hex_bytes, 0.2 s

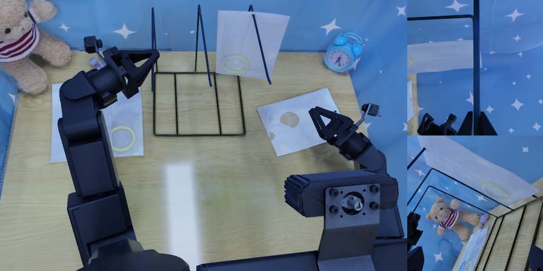R 342 664 373, -73 -10 68, 29 85 43, 79. L -55 534 417, 78 -5 62, 1 -100 -9, 5. Camera 810, 8 91 41, 100 -9 0

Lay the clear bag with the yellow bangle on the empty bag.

8587E68CD9027B8689335800800800800800800FFF
